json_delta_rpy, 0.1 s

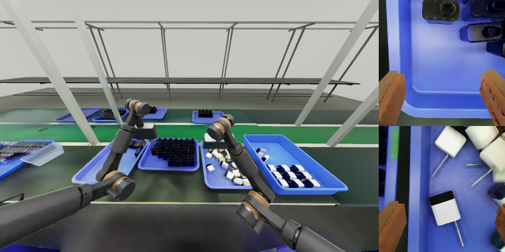R 551 -139 167, 40 1 -91, 1 -100 -1, 47. L 606 263 170, 21 0 -98, 1 -100 0, 37. Base. Camera 96 0 613, 85 0 -53, 1 -100 0

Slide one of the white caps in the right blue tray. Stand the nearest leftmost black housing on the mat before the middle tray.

{"right": {"grip": 0.64}, "base": {"forward": 4.7, "left": -0.3, "turn_left": 0.0}}
